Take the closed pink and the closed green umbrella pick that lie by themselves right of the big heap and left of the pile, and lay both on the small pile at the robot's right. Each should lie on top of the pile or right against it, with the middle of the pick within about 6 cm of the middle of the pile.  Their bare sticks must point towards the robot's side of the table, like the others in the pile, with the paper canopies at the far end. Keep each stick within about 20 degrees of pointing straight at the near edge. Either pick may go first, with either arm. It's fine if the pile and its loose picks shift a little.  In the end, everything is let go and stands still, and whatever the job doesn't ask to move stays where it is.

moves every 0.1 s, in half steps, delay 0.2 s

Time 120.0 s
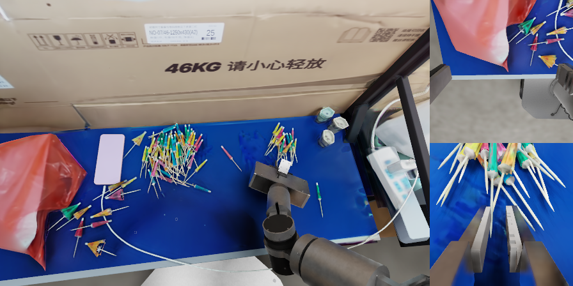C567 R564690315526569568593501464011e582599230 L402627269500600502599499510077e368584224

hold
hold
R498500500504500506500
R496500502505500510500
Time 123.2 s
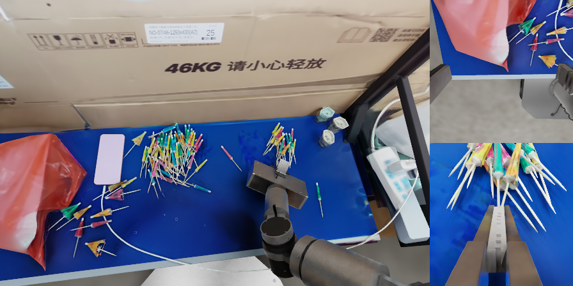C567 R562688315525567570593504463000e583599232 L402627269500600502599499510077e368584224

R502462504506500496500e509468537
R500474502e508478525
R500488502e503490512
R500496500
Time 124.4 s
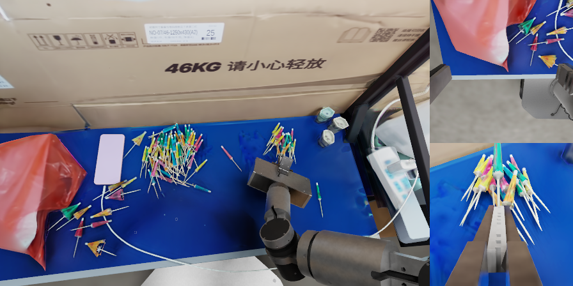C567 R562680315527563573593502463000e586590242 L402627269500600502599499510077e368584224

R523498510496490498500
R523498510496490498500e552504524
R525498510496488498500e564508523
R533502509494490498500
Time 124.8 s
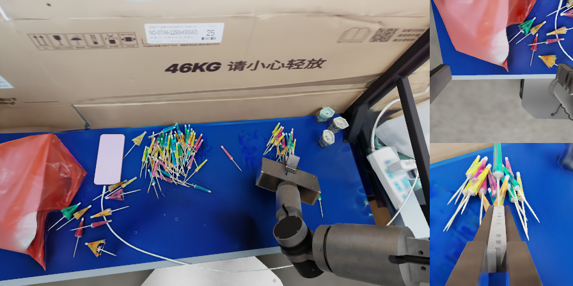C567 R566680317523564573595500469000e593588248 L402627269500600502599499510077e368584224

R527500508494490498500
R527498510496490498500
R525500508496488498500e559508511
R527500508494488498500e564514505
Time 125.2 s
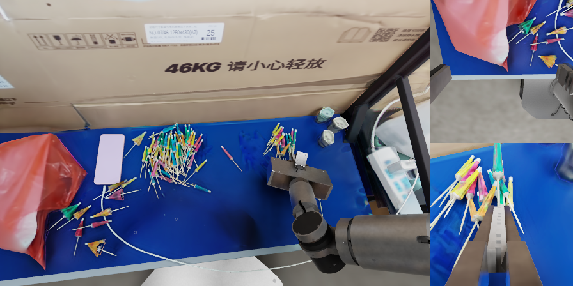C567 R572680318519567572597498477000e604587253 L402627269500600502599499510077e368584224

R532504507494490498500
R527502508496488498500
R525502508496488498500
R516500505496494500500e539512495
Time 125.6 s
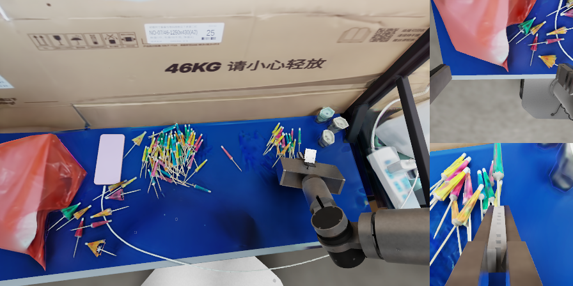C567 R577680320514569571599495486000e615588255 L402627269500600502599499510077e368584224

R512506503496494500500e533522487
R516516501496494500500
R516514503498492498500
R512512503496492498500
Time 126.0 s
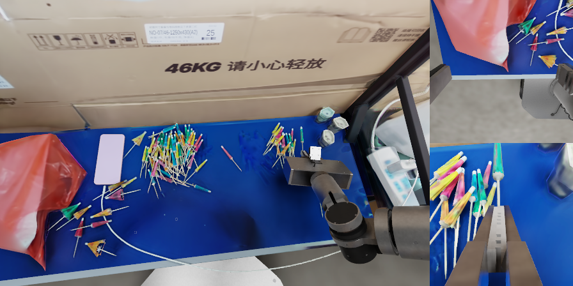C567 R580681321509571570600494493000e622589255 L402627269500600502599499510077e368584224

R512510503496494500500e523514490
R510510503498494500500e525520486
R510512501498496500500
R508506501
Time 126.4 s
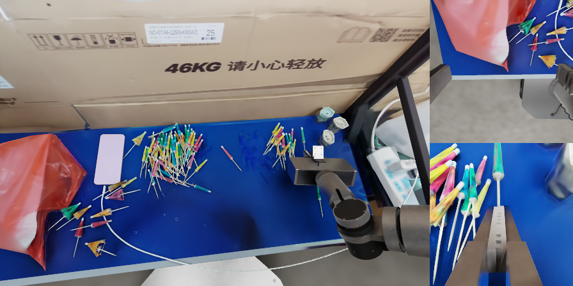C567 R583683322506572569600493498000e626590254 L402627269500600502599499510077e368584224

R504506500
R500508500
R498510500e503518486
R500510500e505520484
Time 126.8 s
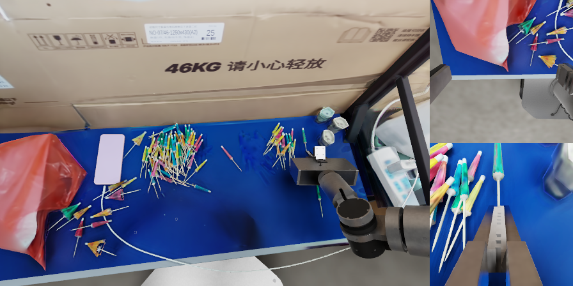C567 R585685322506573568600493499000e628592252 L402627269500600502599499510077e368584224

R500510498
R500506498
R498506500
R500506500
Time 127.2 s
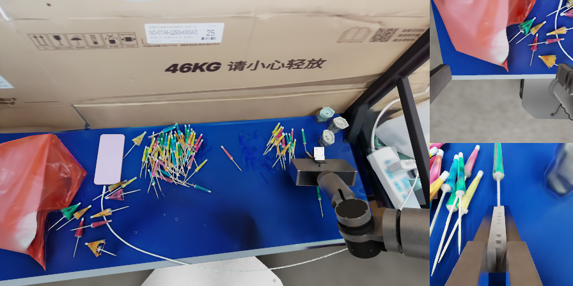C567 R585687322506573568600492499000e628594250 L402627269500600502599499510077e368584224

R500504500
R500504500
R498504500e503512490
R498506498e503514488
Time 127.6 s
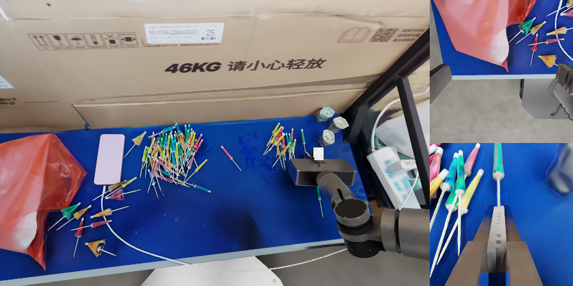C567 R585688322506573568600493500000e628595250 L402627269500600502599499510077e368584224

R498506498
R500504500
R500506500
R500506498
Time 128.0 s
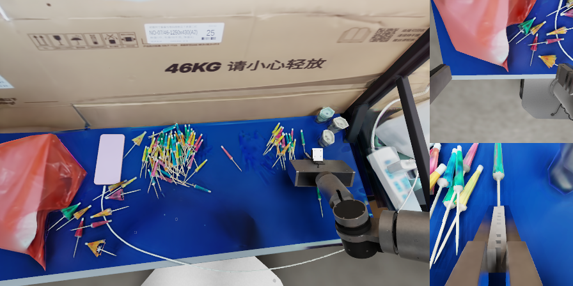C567 R585689322506573568600492499000e627597249 L402627269500600502599499510077e368584224

R498504498
R498504500
hold
hold
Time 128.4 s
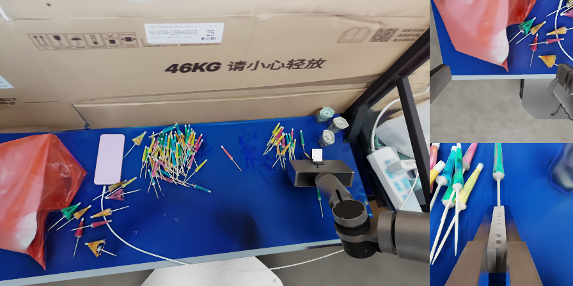C567 R585690322506573568600492500000e627597248 L402627269500600502599499510077e368584224

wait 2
R500502500
R498504500
R498504500500498500500
R498504500
R498504500
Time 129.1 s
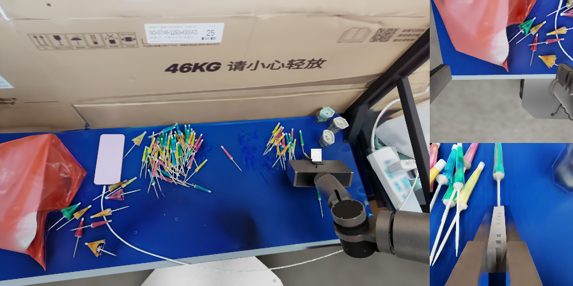C567 R584690322505573568600492500000e626598248 L402627269500600502599499510077e368584224

R498504500
R498504500
R498506500
R498506500
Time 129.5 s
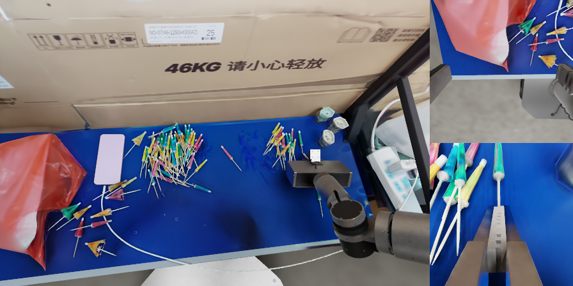C567 R584691322505573568600492501000e626598248 L402627269500600502599499510077e368584224

R498504500
R498504500
R498504500
R498504500
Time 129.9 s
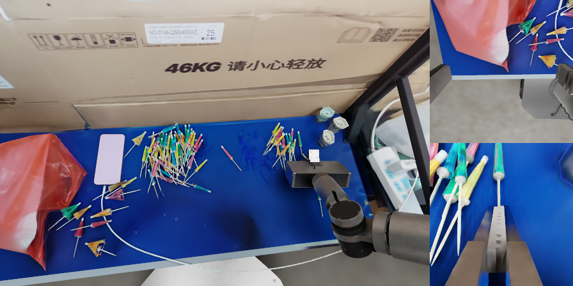C567 R583692322505573568600492501000e625599247 L402627269500600502599499510077e368584224

R496502500498500500500
R496502500
R496502502
R496500500
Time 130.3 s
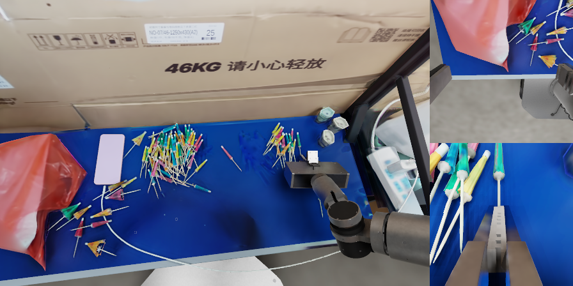C567 R583693322505573568600493500000e624599247 L402627269500600502599499510077e368584224

R496500500
R496500500
hold
hold
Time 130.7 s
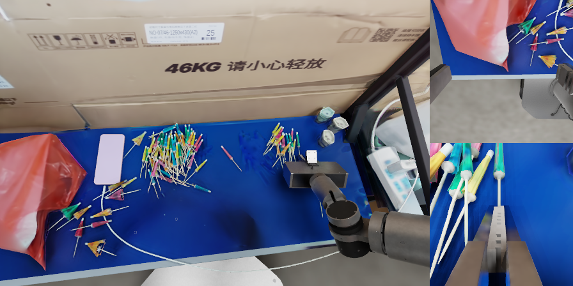C567 R582693322505574567600493500000e623599247 L402627269500600502599499510077e368584224

hold
hold
R500500500500500500514
R500500500500500500509
hold
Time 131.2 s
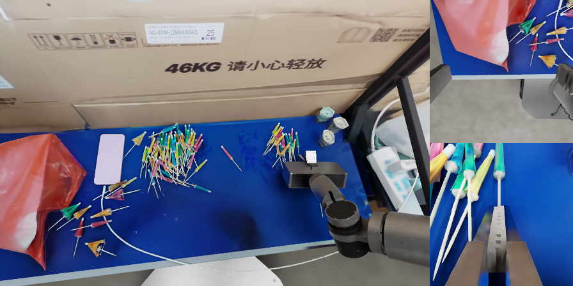C567 R582693322505574567600493500004e623599247 L402627269500600502599499510077e368584224

hold
R500490500
R500482500
R498462500
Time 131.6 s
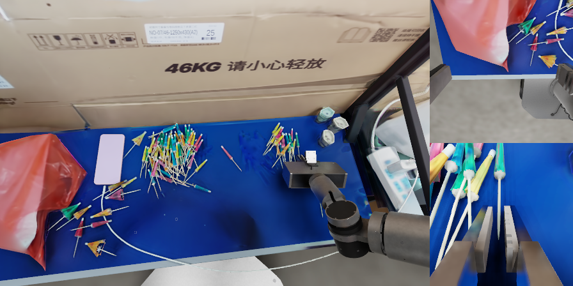C567 R582693322505574567600493500008e623599247 L402627269500600502599499510077e368584224

R494444500
R466434495
R439430487
R457458491
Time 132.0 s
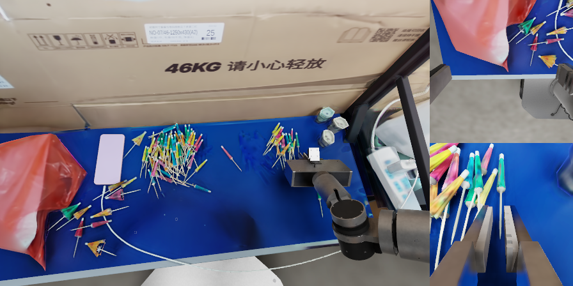C567 R581686321505574567600492501008e627596250 L402627269500600502599499510077e368584224

R488488499e494504498
Re500508494
hold
hold
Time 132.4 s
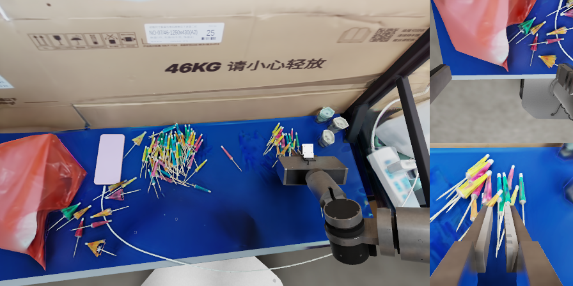C567 R572677320505574568600493501008e624593252 L402627269500600502599499510077e368584224

hold
R490502503502498500500e496502500
R463506513508488505500e486504499
R426510516511474511500e480504496
R399516512511464513500e472506496
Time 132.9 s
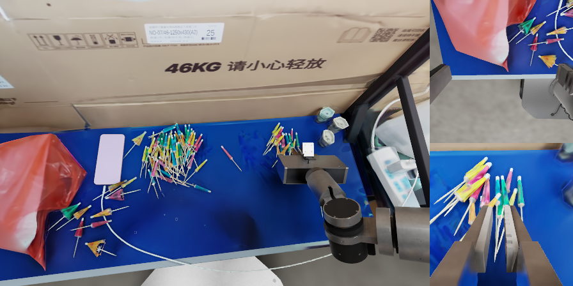C567 R571677321503572569600493502008e623593251 L402627269500600502599499510077e368584224

R384524497509456513500e464508493
R381532476505450508500e465508491
R395540457500448502500e467508491
R418544447496454498500e471506492
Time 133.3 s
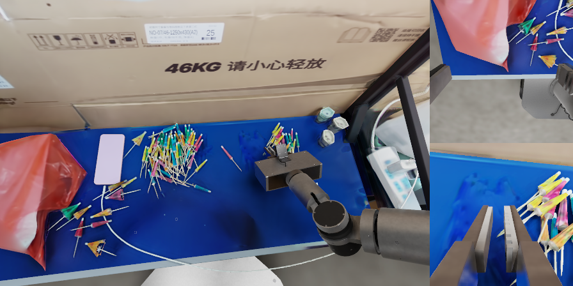C567 R549681322477566571595501530008e617594250 L402627269500600502599499510077e368584224

R446540454494464496500e477504492
R470526470496478496500e486504495
R489510487498492498500e494502498
R496502496
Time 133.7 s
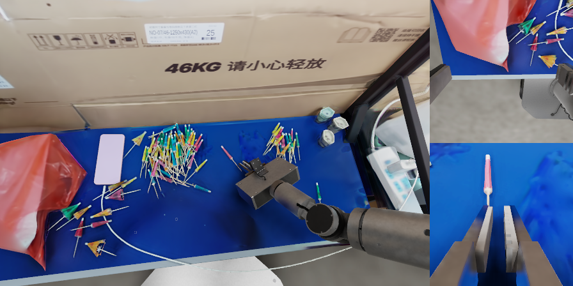C567 R534689312458569560582501557008e611596249 L402627269500600502599499510077e368584224

hold
hold
hold
R500502500500500500519
